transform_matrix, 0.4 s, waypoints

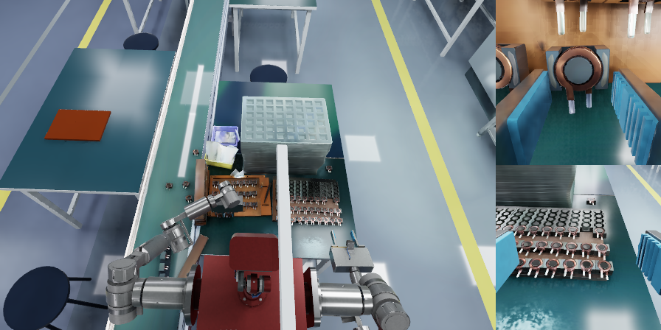R 288 -382 176, 94 2 -34, 2 -100 1, 74. L 416 114 32, 0 -1 -100, 6 -100 1, 38. Camera -107 18 1342, 53 1 -85, 3 -100 1
right matrix: 0.338 0.024 0.941 0.288 0.014 -1.000 0.021 -0.382 0.941 0.006 -0.338 0.176; gripper: 0.074
left matrix: 0.998 0.057 0.002 0.416 0.057 -0.998 -0.006 0.114 0.002 0.006 -1.000 0.032; gripper: 0.038

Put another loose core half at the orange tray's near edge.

right matrix: 0.336 0.024 0.942 0.289 0.014 -1.000 0.020 -0.384 0.942 0.006 -0.336 0.176
left matrix: 0.998 0.060 0.007 0.416 0.060 -0.998 -0.007 0.114 0.006 0.007 -1.000 0.051; gripper: 0.036
